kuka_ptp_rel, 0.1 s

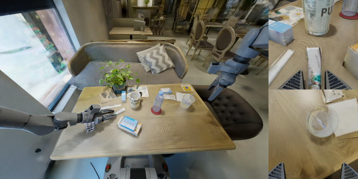R joints 87 -68 -156 -92 33 -37 64, 472 -489 233, 0 0 -100, 88 -48 0, 95. L joints -28 66 151 -90 -62 -38 -8, 450 186 26, 46 -69 -56, -83 -55 0, 36. Base. Camera 58 23 685, 71 0 -70, -1 -100 0

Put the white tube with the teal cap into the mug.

R: GRIP(95.6)
L: PTP_REL {A1 0.64, A2 -0.46, A3 -0.29, A4 0.58, A5 -0.25, A6 -0.35, A7 0.04}
L: GRIP(37.6)
